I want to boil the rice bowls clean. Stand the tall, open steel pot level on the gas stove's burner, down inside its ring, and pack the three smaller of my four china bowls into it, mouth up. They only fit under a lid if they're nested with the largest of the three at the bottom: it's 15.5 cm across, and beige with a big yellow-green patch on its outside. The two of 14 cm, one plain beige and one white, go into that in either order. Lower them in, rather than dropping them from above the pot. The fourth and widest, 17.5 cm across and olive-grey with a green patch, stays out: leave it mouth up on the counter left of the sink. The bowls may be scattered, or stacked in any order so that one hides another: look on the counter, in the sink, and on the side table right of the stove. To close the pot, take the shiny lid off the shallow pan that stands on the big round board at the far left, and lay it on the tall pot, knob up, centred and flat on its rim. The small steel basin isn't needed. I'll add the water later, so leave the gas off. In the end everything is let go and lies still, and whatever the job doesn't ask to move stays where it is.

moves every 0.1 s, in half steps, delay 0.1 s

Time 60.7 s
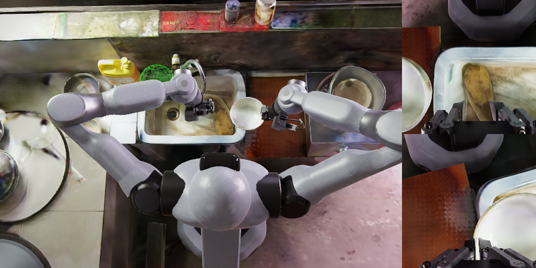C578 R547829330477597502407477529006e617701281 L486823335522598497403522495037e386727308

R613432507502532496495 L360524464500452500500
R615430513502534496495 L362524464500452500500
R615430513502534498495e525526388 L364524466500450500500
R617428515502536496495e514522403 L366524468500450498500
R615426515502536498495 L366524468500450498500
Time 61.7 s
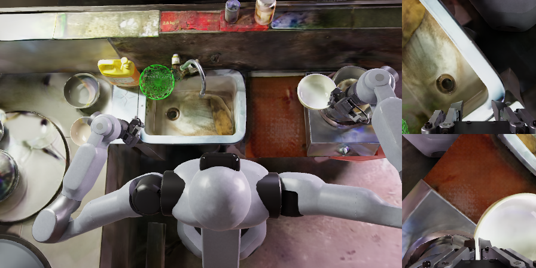C578 R605798334486598513439481577006e624702239 L415835321516597517442523422040e368767225

R643496515498542496495 L358524471500450500500e537478418
R635498516498542496495 L352524469498450502500
R627500514496540498495 L350526467498448502500
R597500510498528498495 L352524471500448500500e520476461
R569500508498520498495 L354524469500448500500e512466471
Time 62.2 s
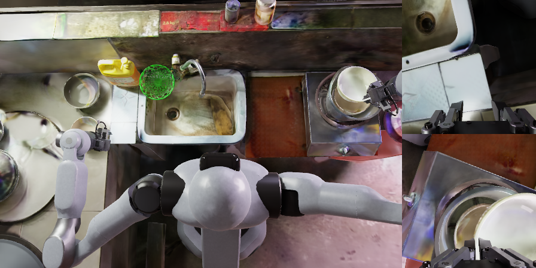C578 R636798338492599514467484593006e624702241 L380840315507597523481524405040e377768207

R534500502498510498495e491484517 L356524465498450502500
R514500499e489480511 L362524466500452500500
R506496498 L396518474500464500500
R506500496 L429514480500474500500e494480502
R506500498 L467508492500488500500e494478502
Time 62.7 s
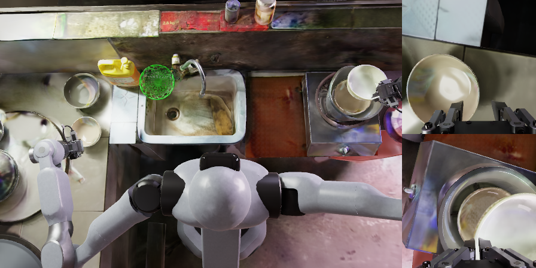C578 R641798339494599514473485595006e624701244 L349845309498597524517524405040e379765204

R506500498 L486504493
R504498498
hold
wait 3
R500522500504492502495 L512520505
R500544500506482502495 L525540511
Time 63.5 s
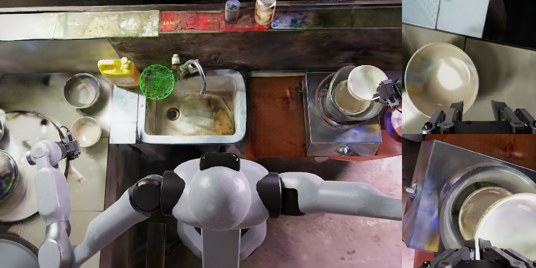C578 R642798339494599515472484595006e624701244 L346846308497597524521524405040e378762204

R492582496504488504495 L529560514
R490602499 L521568519
R490606497 L511562513
R492598496e529554512 L503554510
R494572496e523544509 L498530504
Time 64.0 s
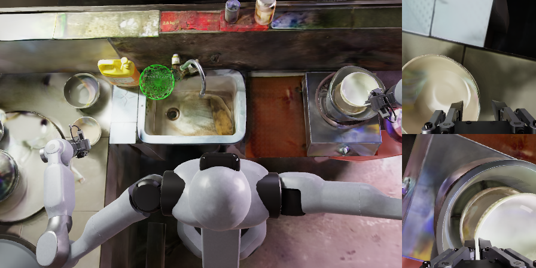C578 R643819339493598517466481592006e630710245 L351860312497597524521524405040e375763208

R492554498 L500512500
R494532500
R494524498
R496512500
R494506500
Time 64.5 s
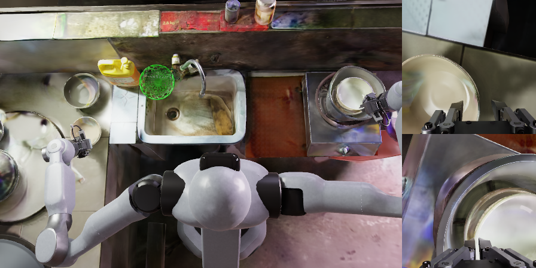C578 R642828339492598517467481592006e633717246 L351862313497597524521524405040e374763210

R496502500
R496502500
R496502500
R496502500
R496502500
R496502500
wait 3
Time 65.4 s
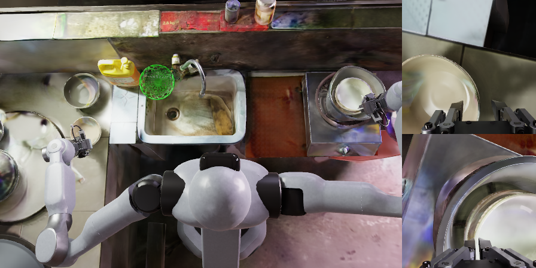C578 R642829339492598517466481592006e633717246 L351863313497597524521524405040e374763210

hold
R500500500500500500514 L500500500502500500460
R500500500500500500511 L500500500502500500460
R500500500500500500508 L502500498500500500472
L502500500500502500492
hold
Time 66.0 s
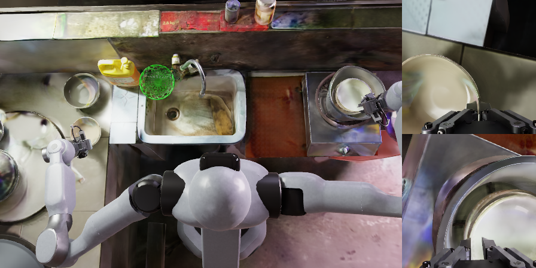C578 R642829339492598517466481592015e633717246 L350863312497597524521524405003e374763210

hold
hold
R500484500 L500478500
R500468500 L500456500
R504448502 L500446504
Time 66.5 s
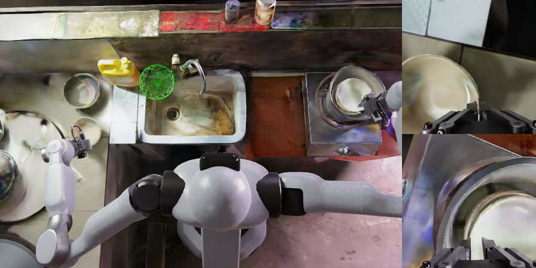C578 R642827339492598517467482592015e633716246 L351860312497597524520524405003e375763209

R504440504 L500448504
R512426505 L500470504
R516414507 L498488504
R516428507
R512450507
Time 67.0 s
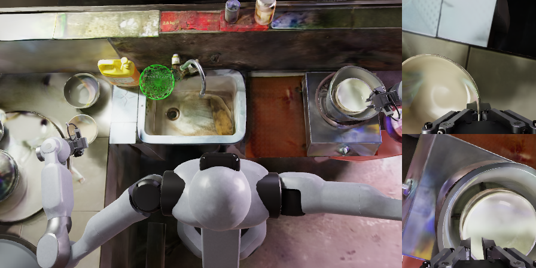C578 R643811339491598517466482592015e629710244 L350853313497597525520525405003e376763207

R506478502
R506490502e504508498
Re506510498
hold
hold
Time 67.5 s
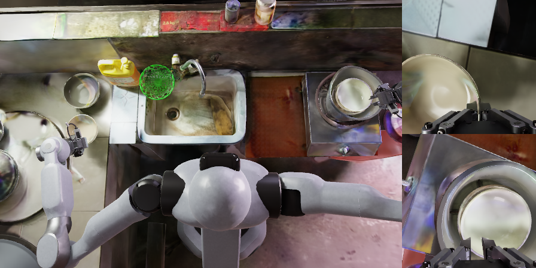C578 R644807340492598517466481592015e629709243 L350853313497597525520525405003e376763207

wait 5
R478502499500494500505 L522498499500508500498
R458504499500488500505 L544496499500516500498
R416508497500476502515 L584492499500532500498
R387510495502468502512 L612488499498544500498
R365514492502462502513 L634486500498550500498
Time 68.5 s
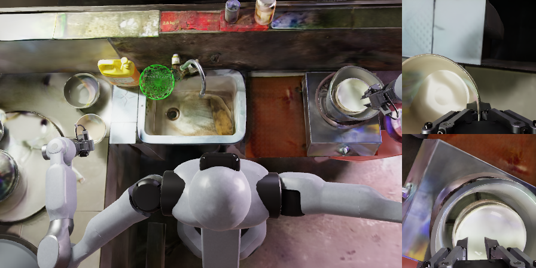C578 R634807339490598516456481588026e629709242 L362851312501597524505524403003e376762206

R359514491502460502507e510518495 L638484504500552500498
R357514493502460502500e514526505 L643484505500552500498
R357516493500460504500 L643484507498552500498
R357518489500460504500 L645486509498554500498
R359522489500460502500 L641486509500554500498
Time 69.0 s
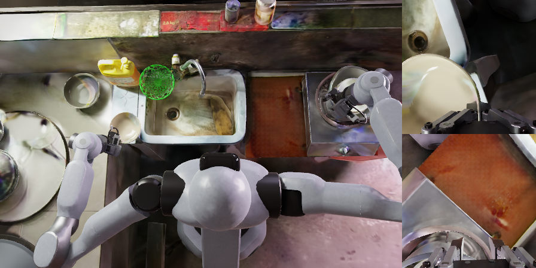C578 R600810338484598514430479568035e631712244 L396847314511597520462523411003e374758210

R359522489500460502500 L641486509498552500498
R359524489500460504500 L641486511498552502498
R361524486500460504500e485476585 L641486515500550500498
R363524484498460502500 L639486516500550500498
R369524486498462502500 L639486518500550500498
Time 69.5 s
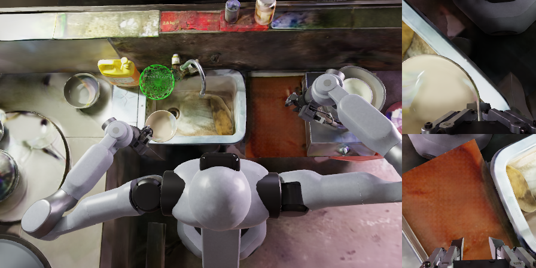C578 R566815337478597509412476541035e630712260 L430844317518598513426522436003e364754236

R377524485498464502500 L637486518500548502498
R409518485498474500500 L633488518500548502498
R439512490500482500500 L634488522500548502498
R469508492500490502500e489500525 L630486534500544502498
R490506493 L629486542500544500498
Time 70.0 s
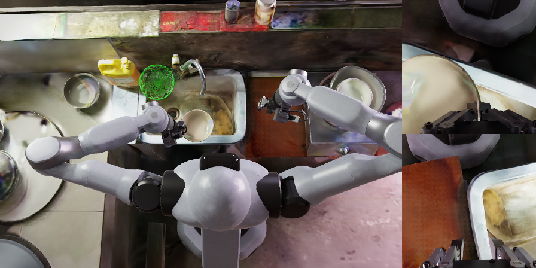C578 R543819336475597504405475520035e620703279 L465841322521598503406521473003e368744285

R498502494 L627488548502542500498
R498502494 L625488550502540502498
R498502496 L621488547500538502498
R498502496 L617490547502536500498
L585492539502526500498e588480561
